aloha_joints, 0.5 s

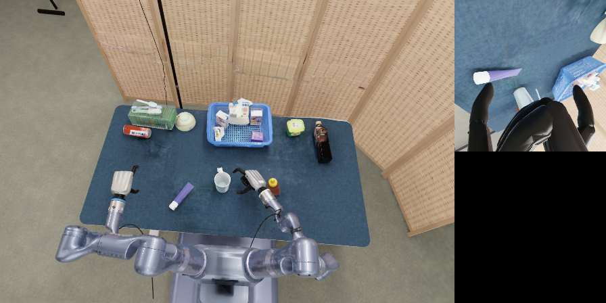R joints -1 -120 55 -97 -31 1 -95, 380 -29 113, -15 93 -33, 93 25 26, 89, tips -37 79 129, -49 152 135, -46 76 90, -56 72 72, -63 75 51. L joints -7 -66 -4 -94 82 82 4, 348 431 176, 41 -54 -73, 89 4 46, 96, tips 30 74 132, 43 155 135, 39 78 82, 46 79 64, 56 80 46. Camera -110 17 1359, 47 1 -88, 4 -100 2
[-0.130, -1.148, -0.067, -1.632, 1.427, 1.433, 0.075, 1.00, 0.030, 0.074, 0.132, 0.043, 0.155, 0.135, 0.039, 0.078, 0.082, 0.046, 0.079, 0.064, 0.056, 0.080, 0.046, -0.010, -2.103, 0.961, -1.693, -0.537, 0.020, -1.653, 0.92, -0.037, 0.079, 0.129, -0.049, 0.152, 0.135, -0.046, 0.076, 0.090, -0.056, 0.072, 0.072, -0.063, 0.075, 0.051]

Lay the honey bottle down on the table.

[-0.130, -1.148, -0.067, -1.632, 1.427, 1.433, 0.075, 0.99, 0.030, 0.074, 0.132, 0.043, 0.155, 0.135, 0.039, 0.078, 0.082, 0.046, 0.079, 0.064, 0.056, 0.080, 0.046, -0.158, -2.065, 0.932, -1.829, -0.737, -0.092, -1.864, 0.99, -0.037, 0.079, 0.129, -0.049, 0.151, 0.135, -0.046, 0.076, 0.090, -0.056, 0.072, 0.072, -0.063, 0.075, 0.051]
